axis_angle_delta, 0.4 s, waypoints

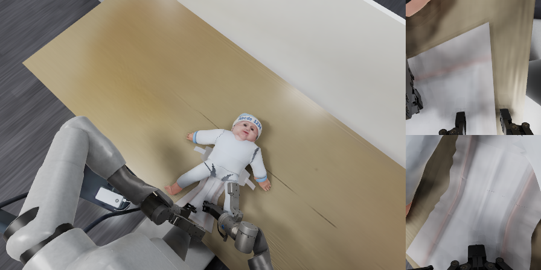R 233 23 15, -4 62 -78, 47 -68 -56, 0. L 154 33 19, 15 -41 -90, -98 -17 -8, 38. Camera 246 53 937, 21 18 -96, 67 -74 0

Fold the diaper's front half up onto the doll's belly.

right position: -0.1 -0.3 -0.4; rotation: -0.99 0.12 0.12 0.8
left position: 0.7 0.2 -0.1; rotation: 0.32 -0.30 0.90 0.7; gripper: 3.8
